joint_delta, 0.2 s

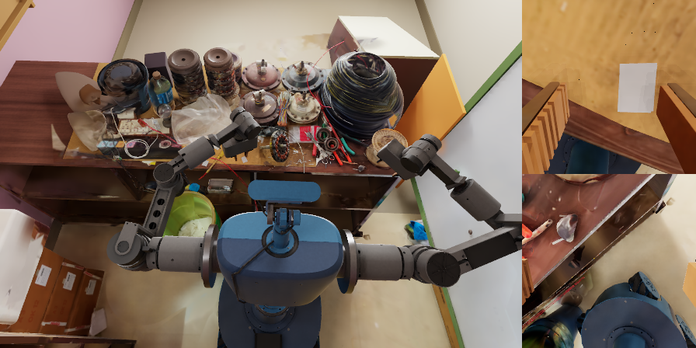R joints 32 23 -114 -86 -92 -90, 385 -409 143, 28 2 -96, -65 -74 -20, 68. L joints -16 99 -41 -90 92 -76, 477 151 36, 5 3 -100, 43 -90 0, 39. Camera -191 41 1131, 47 2 -88, 4 -100 0

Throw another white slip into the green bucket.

L493552614461514554499
